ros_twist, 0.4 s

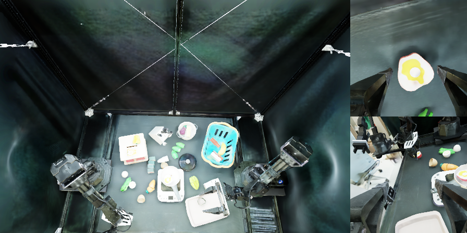R -147 -145 215, -20 97 -14, 95 16 -26, 68. L -210 285 23, 1 13 -99, 17 98 13, 68. Camera -204 12 1250, 45 -1 -89, 2 -100 2

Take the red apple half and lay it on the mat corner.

right_twist: {linear: {x: 0.000, y: 0.000, z: 0.000}, angular: {x: 0.00, y: 0.00, z: 0.00}}
right_gripper: {position: 0.068}
left_twist: {linear: {x: 0.000, y: -0.009, z: 0.064}, angular: {x: 0.00, y: 0.00, z: 0.00}}
left_gripper: {position: 0.068}
